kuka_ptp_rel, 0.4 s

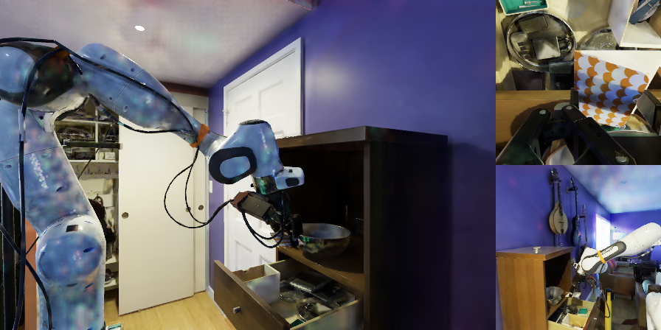R joints 7 -22 -19 -146 9 146 -25, 502 -73 302, 39 14 -91, -14 99 9, 60. Camera 97 -627 513, 45 89 0, 89 -45 1

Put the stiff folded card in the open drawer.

PTP_REL {A1 1.35, A2 1.44, A3 -4.74, A4 -2.67, A5 1.98, A6 -0.43, A7 -4.17}
GRIP(20.6)
